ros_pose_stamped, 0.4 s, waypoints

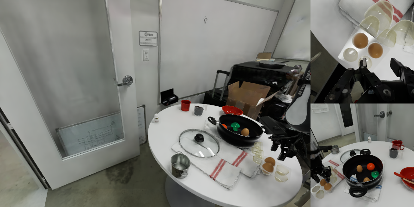R 329 -28 95, -2 1 -100, 62 -78 -2, 51. Camera 334 707 582, 72 -53 -45, -59 -81 1
pose: {position: {x: 0.3286, y: -0.0278, z: 0.0952}, orientation: {x: -0.944, y: -0.331, z: 0.006, w: 0.006}}
gripper: {position: 0.0514}

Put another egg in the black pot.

pose: {position: {x: 0.3305, y: -0.0279, z: 0.0620}, orientation: {x: -0.946, y: -0.323, z: 0.000, w: 0.002}}
gripper: {position: 0.0507}
